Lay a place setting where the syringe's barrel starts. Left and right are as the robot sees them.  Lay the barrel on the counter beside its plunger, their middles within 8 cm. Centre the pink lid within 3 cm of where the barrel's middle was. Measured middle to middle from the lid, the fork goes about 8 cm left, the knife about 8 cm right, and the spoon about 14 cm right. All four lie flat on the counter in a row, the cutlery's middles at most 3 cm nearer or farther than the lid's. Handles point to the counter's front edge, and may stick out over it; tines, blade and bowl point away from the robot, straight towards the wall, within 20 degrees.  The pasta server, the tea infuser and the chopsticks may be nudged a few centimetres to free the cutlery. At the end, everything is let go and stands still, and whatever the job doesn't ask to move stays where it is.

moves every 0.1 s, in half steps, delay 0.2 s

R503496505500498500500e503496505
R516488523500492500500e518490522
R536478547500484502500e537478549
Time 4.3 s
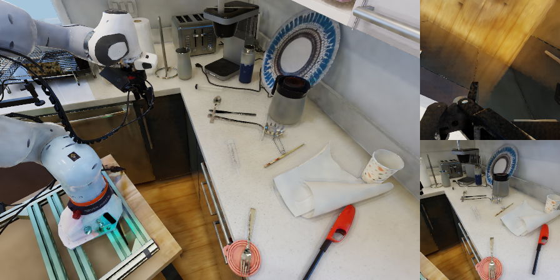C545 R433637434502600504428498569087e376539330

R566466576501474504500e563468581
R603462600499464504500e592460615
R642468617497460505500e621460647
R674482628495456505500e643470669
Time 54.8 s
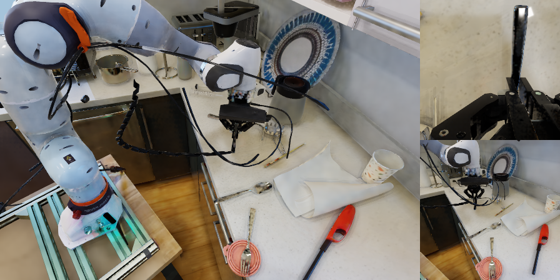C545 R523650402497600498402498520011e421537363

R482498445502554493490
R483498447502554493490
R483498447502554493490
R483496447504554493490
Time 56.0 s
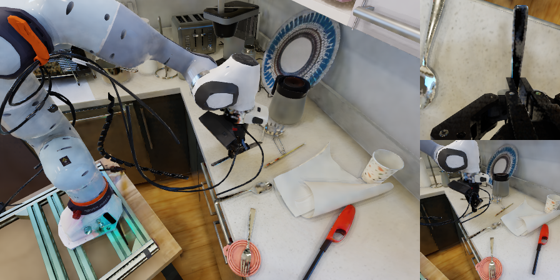C545 R519650377497600498449500586011e414534352

R478534421504532493490
R481534441504518493490
R485546465503510495490
R490552486503504495490
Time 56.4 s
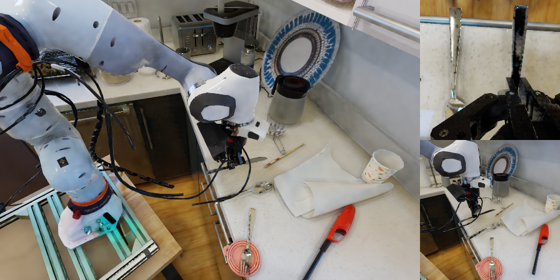C545 R517652366497600498468501595011e412534349

R496548499502502493490
R498546500
R500538502
R502530501
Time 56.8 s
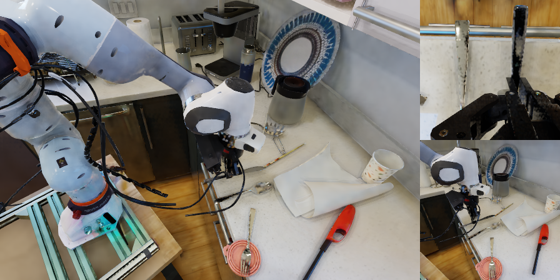C545 R515658363498600498471501596011e413534349

R503522503
R503518503
R503514503
R503512503
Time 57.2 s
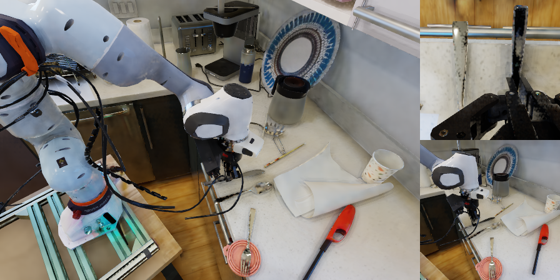C545 R515662362498600498471502596011e415534351

R503510503
R501510504
R501508504505500497516
R501508504505500497516
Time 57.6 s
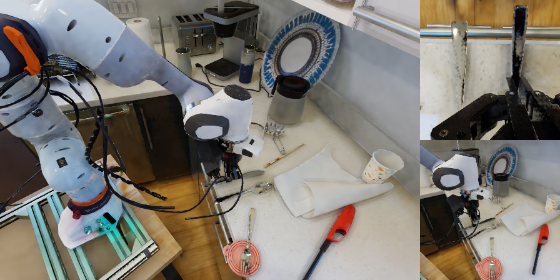C545 R515663362498600498471502596011e415534351

R500506502503498497516
R500506500502498500509
R500504498
hold
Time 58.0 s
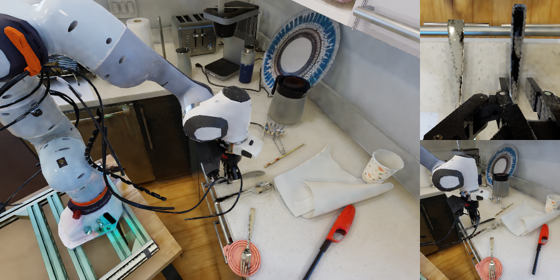C545 R515663363500600499472501596027e415535351

hold
hold
hold
hold
